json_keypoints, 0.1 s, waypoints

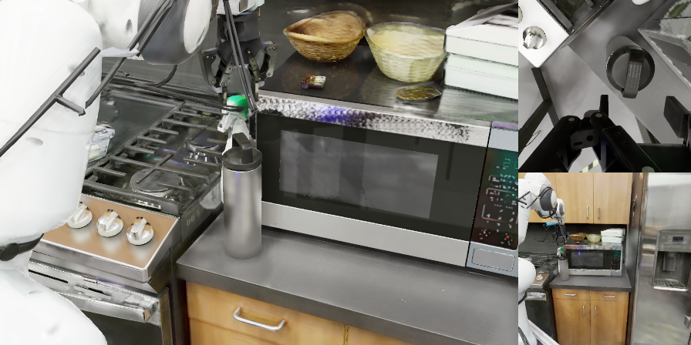R 562 378 332, -1 1 -100, 97 -25 -1, 58. Camera -93 -521 780, 54 69 -47, 79 -62 0
{"arm": {"points": [563.5, 376.9, 452.5, 524.7, 387.8, 332.9, 600.0, 368.5, 332.0]}}

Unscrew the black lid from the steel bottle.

{"arm": {"points": [570.3, 385.4, 451.4, 532.9, 395.4, 331.4, 607.7, 374.0, 331.5]}}
